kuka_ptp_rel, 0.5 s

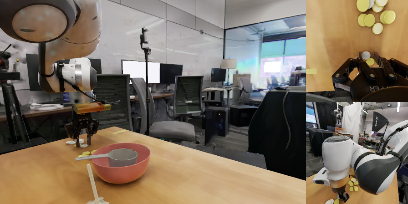R joints -15 71 61 -93 -69 118 -23, 555 364 16, -2 0 -100, -100 0 2, 40. Camera 260 -366 285, 69 71 -14, 72 -69 -2

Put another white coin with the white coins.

PTP_REL {A1 0.31, A2 0.36, A3 -0.22, A4 0.35, A5 -0.21, A6 -0.01, A7 0.21}
GRIP(16.3)
